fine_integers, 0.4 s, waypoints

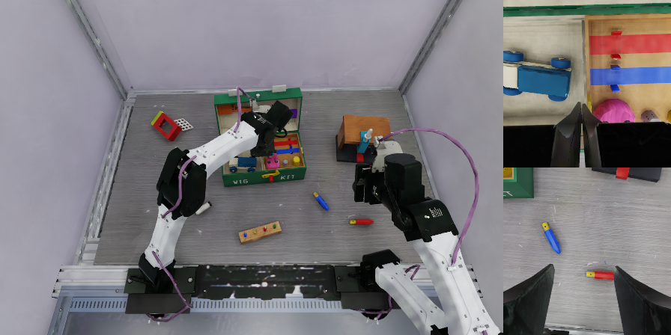R 208 -273 215, 76 7 -64, 9 -100 0, 59. L 387 6 103, 49 5 -87, 8 -100 -1, 0. Camera -159 17 955, 50 2 -87, 0 -100 -2
20796,-27340,21477,-28124,-1311,-13121,5870,38656,593,10254,-30054,-1145,-7973,0

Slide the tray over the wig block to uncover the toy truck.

20798,-27340,21475,-28124,-1312,-13120,5862,38442,143,10334,-30058,-1395,-7994,0
